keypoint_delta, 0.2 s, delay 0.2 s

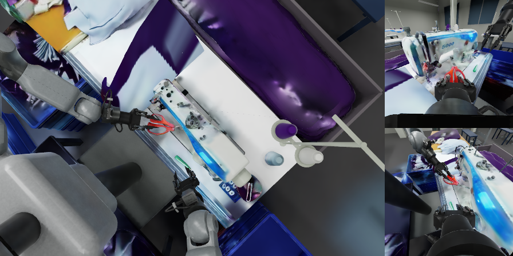R -48 1144 -116, -25 85 47, 88 0 48, 42. L -152 1215 74, 86 50 -13, -15 0 -99, 31. Camera 1280, 0 100 5, 100 0 0

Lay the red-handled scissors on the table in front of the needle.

R469498539489501489493501501 L484499531492502499490502436
